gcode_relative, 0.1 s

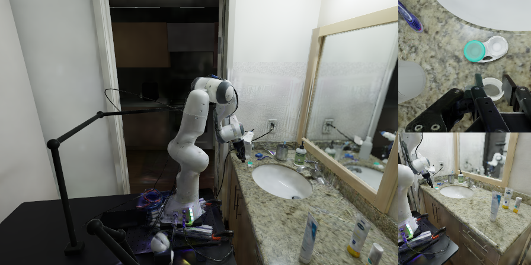R 428 379 46, 36 0 -93, -50 -84 -19, 30. Camera -60 -880 704, 13 94 -33, 99 -13 0

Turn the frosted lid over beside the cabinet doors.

G91 G1 X-1.2 Y-5.9 Z0.2 A2.4 B3.2 C-0.5 S0.0
